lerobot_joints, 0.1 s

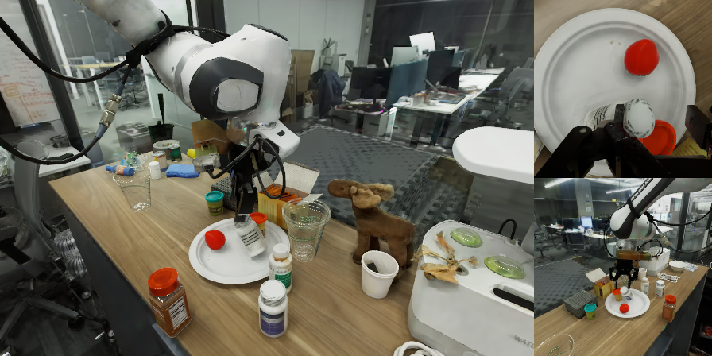R joints -4 28 4 -107 14 129 22, 620 41 102, -7 23 -97, 54 83 16, 54. Camera 304 -346 423, 65 61 -45, 68 -74 -2
{"j1.pos": -3.8, "j2.pos": 28.0, "j3.pos": 3.7, "j4.pos": -106.6, "j5.pos": 13.7, "j6.pos": 129.0, "j7.pos": 21.5, "grip.pos": 66}

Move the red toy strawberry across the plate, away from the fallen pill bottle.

{"j1.pos": -6.1, "j2.pos": 27.4, "j3.pos": 8.2, "j4.pos": -108.9, "j5.pos": 30.9, "j6.pos": 123.5, "j7.pos": 30.1, "grip.pos": 100}
